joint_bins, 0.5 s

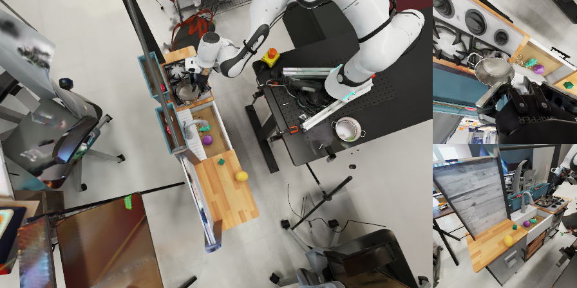R joints -60 73 43 -89 -49 155 -33, 682 -215 132, 32 19 -93, -52 85 0, 40. Camera 733 306 1244, -6 -19 -98, -96 29 0

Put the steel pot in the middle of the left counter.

137 142 125 145 130 129 125 114
